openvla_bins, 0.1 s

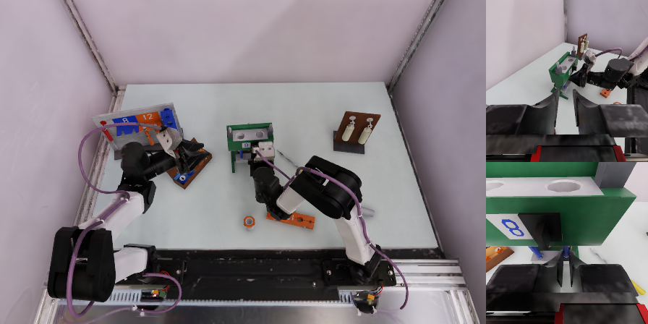R 54 -28 1050, -7 -81 58, 100 -8 2, 11. L -117 -36 883, 85 -46 26, 53 73 -44, 28. Camera 960, -1 -51 -86

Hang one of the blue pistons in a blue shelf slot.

128 128 128 128 128 128 0 128 128 128 128 128 128 85
